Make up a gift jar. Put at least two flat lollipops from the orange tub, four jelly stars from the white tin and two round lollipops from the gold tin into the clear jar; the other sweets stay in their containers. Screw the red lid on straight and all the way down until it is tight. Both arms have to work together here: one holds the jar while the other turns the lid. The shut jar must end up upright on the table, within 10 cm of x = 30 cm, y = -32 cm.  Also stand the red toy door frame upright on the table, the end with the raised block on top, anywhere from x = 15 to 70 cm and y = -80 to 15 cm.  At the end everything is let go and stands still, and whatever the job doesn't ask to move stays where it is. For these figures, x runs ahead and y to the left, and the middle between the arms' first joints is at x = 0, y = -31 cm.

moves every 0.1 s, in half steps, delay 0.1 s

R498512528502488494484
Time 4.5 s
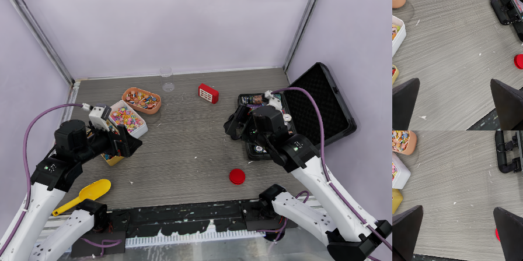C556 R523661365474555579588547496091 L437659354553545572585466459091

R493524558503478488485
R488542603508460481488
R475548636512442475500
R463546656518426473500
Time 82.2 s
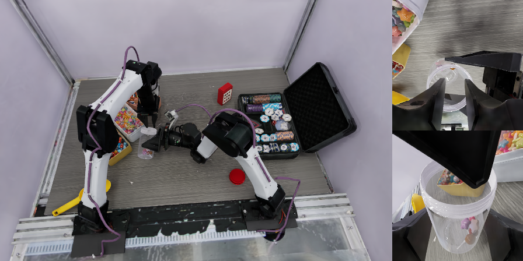C556 R435699371402499520514570570064 L444691388504600494600496500027

L433428607574504500500
L399434612584506499500
L368468616582508501500
L363494631582510501500
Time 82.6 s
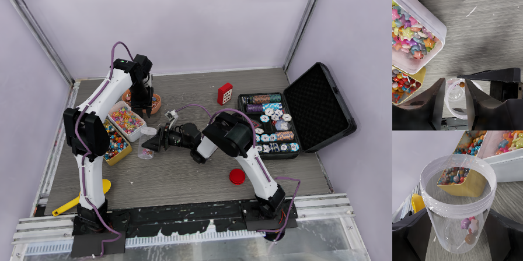C556 R435699371402499520514570570064 L436688398505598518600495498027

L372518644582514503500
L380532645580516503500
L401518632576518502500
L418490626578518500500
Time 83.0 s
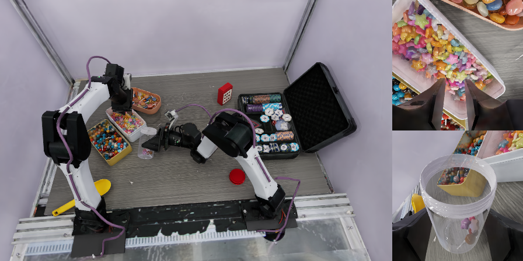C556 R435699371402499520514570570064 L413700409504591540600497497027

L445462612572518502500
L464454593562516501500
L486444573548514502500
L497444556538512501500
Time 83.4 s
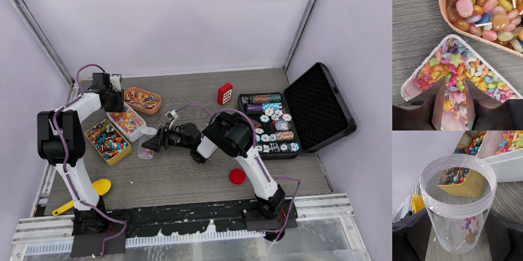C556 R435699371402499520514570570064 L403705420506581558600497493027

L501450538528508502500
L500456528522506502500
L498460522518504501500
L498462520518504501500
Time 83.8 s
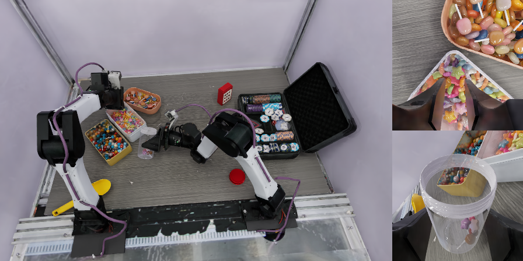C556 R435699371402499520514570570064 L403703423508577564599498490027

L499464518516504501500
L499468512512502501500
L497472508510502501500
L498480504
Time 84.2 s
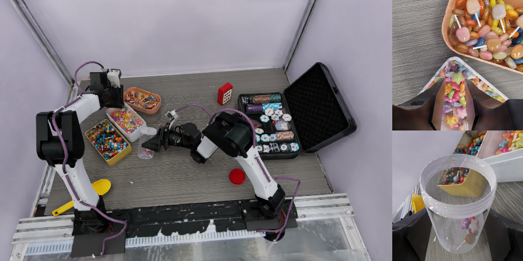C556 R435699371402499520514570570064 L403700425509573568599499488027

L498494502
L500506498
L500512496
L500512496
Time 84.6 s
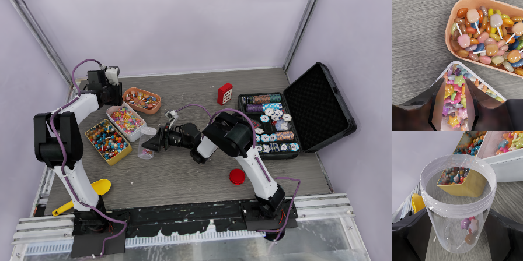C556 R435699371402499520514570570064 L403697426509571570599500488027

L502510496
L502510496
L500510496
L500510496
L500510496
L502508498
L502506498
L506534495490500499500
L511562491484498499500
L511576491482498499500
L507582491480498498500
L505566492486498499500
L504548494490498499500
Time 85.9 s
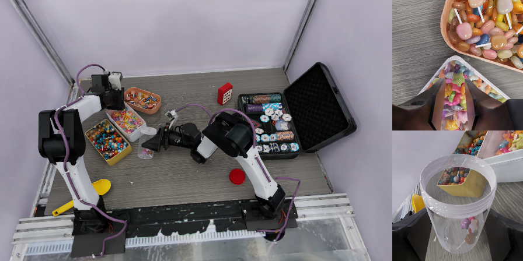C556 R435699371402499520514570570064 L403706425509576565599499488027

L506530497
L506520500
L506514502
L506512502
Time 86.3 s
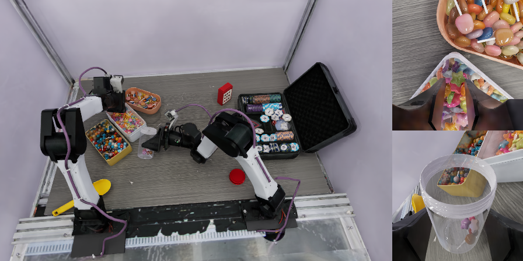C556 R435699371402499520514569570064 L403709424509578562599498488027

L506512502
L504512502
L504512502
L504506502
L502502502
L502502502
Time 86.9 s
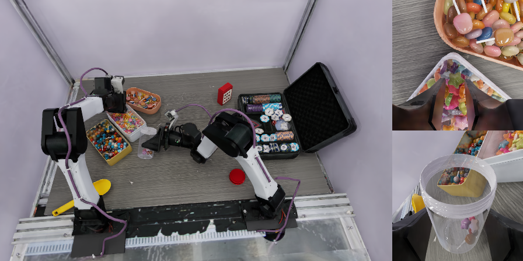C556 R435699371402499520514569571064 L403711424509578562599498488027

hold
hold
hold
hold
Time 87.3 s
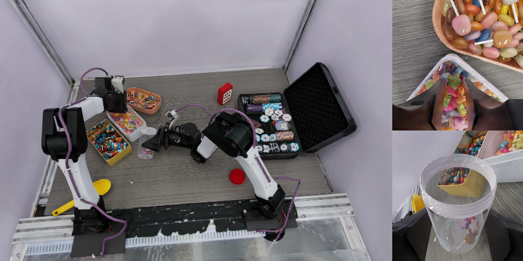C556 R435699371402499520514569571064 L404711424510578562599497488027

L498500498500500500473
L498500500500500500473
L498500498498500502483
L498500498498500502483
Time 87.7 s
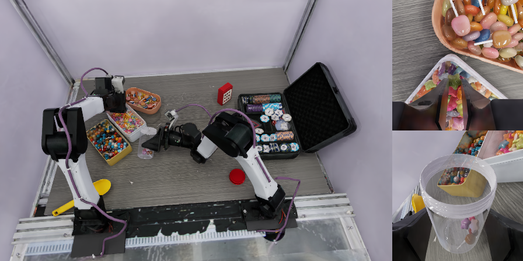C556 R435699371402499520514569571064 L404711424510577562599497488018

L498500498500500500483
hold
L498448500510500501490
L498396502522500502490
L500364500530500502490
L502336500536500501490
L538346481516498501490
L572380456490496501490
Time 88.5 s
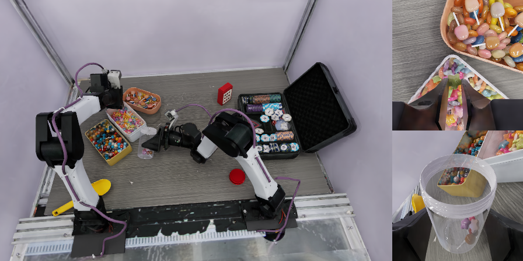C556 R435699371402499520514569571064 L404698424508572569599499489018

L612424427458494501490
L632446408440492499490
L627464392428486500490
L616494379415482503490
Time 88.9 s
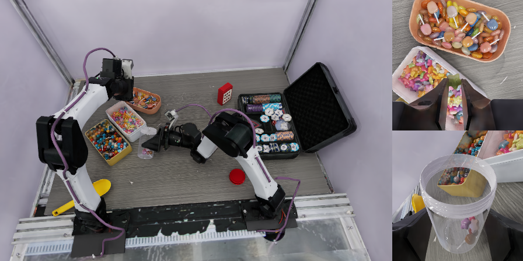C556 R435699371402499520514569571064 L420685420509577563599499487018

L595514373413480505490
L579512372417480507490
L549500388435482507490
L532488408449484506490
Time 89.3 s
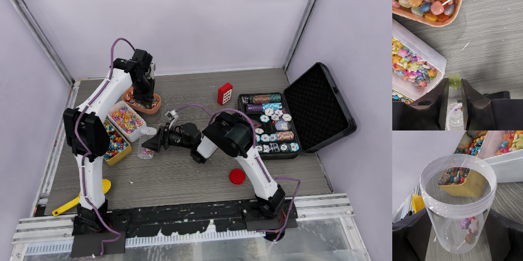C556 R435699371402499520514569571064 L442685408507595530600495492018

L507496412457488505490
L495506417460490501490
L489524411458494501490
L491536409456496498490
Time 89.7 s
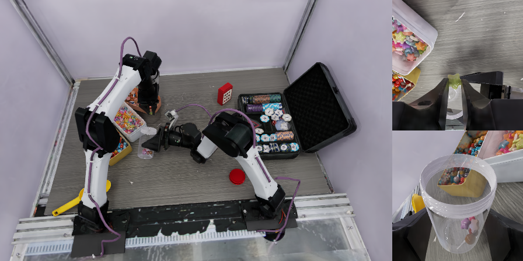C556 R435699371402499520514569571064 L444687398502599512600498497018

L493532417460496499490
L496518429466496495490
L498500452478498494490
L499490466486498495490
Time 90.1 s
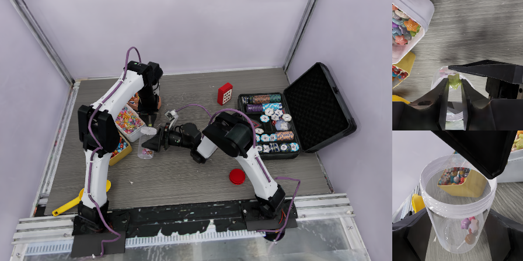C556 R435699371402499520514569571064 L443694389501600495600499498018

L500484474490498495490
L498484478492498497490
L496484478492498497490
L496484478492498497490
L498484478492498497490
L498484480494498498490
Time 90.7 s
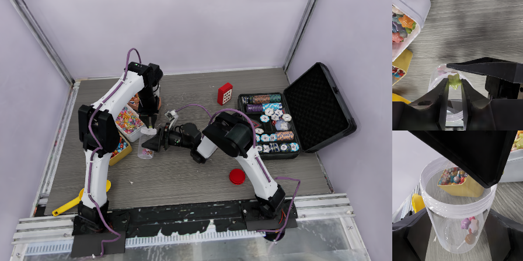C556 R435699371402499520514569571064 L444695388502600493600498498018

L497484482
L497486486
R502500504 L497488490
L500492502
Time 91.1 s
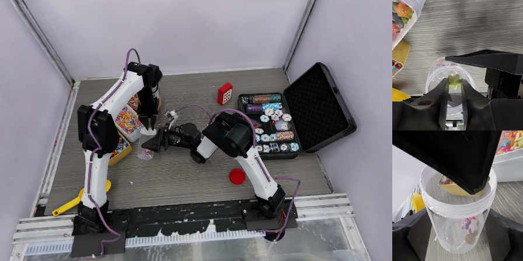C556 R435699371402499520514569571064 L444694385503599489600497499018

L501496512506500498490
L501500514506500498490
L501500514506500498490
L501500514506500498490
L501500514
L501500512
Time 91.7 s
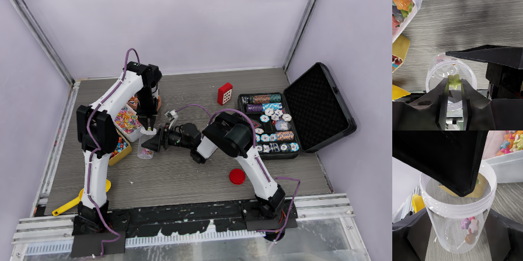C556 R435698371402499520514569571064 L443693383503599487600497499018

L501500510
L499500508
L500498504
hold
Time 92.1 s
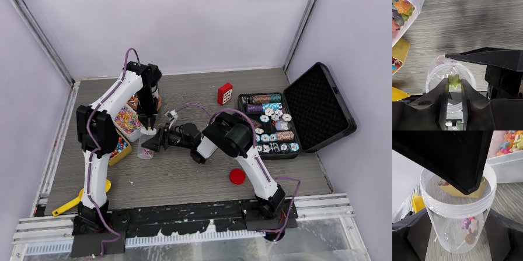C556 R435698371402499520514569571064 L444693384503599489600497500018

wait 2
L502498502500500500514
L502498500500502500510
L500500500500500500509
L500504498
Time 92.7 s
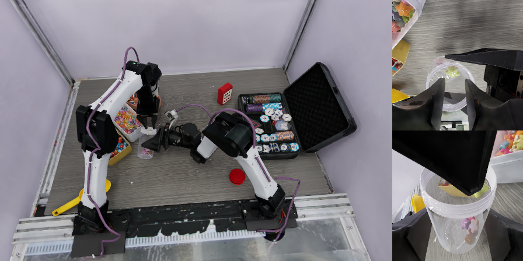C556 R435698371402499520514569571064 L444692385504599490600496500028

L498504496
L498504496
L500490520510502501500
L502474544524502502500
